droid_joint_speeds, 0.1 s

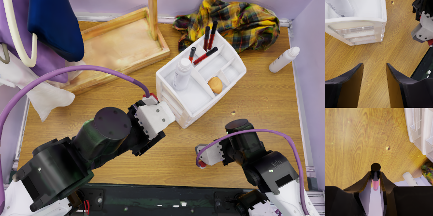R joints 26 61 51 -58 4 -83, 225 -244 132, 35 10 -93, 88 30 37, 13. L joints -51 78 91 -48 4 3, 228 15 311, 45 -67 -58, -83 -56 0, 39. Camera 146 -4 826, 24 0 -97, 2 -100 1

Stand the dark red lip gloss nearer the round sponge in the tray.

[-0.36, -0.18, 0.38, 0.36, -0.28, 1.00, 1.00, 0.00, 0.00, 0.00, 0.00, 0.00, 0.00, 0.56]
